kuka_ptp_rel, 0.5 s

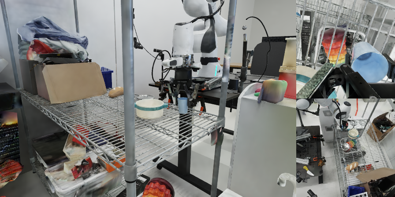R joints 17 46 8 -99 -6 145 5, 601 273 51, -2 3 -100, -36 93 4, 48. Camera 1252 810 293, -62 -74 -25, -77 64 0

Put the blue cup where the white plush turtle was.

PTP_REL {A1 -0.70, A2 -0.03, A3 0.68, A4 -0.08, A5 -0.65, A6 -0.04, A7 -0.02}
GRIP(8.4)
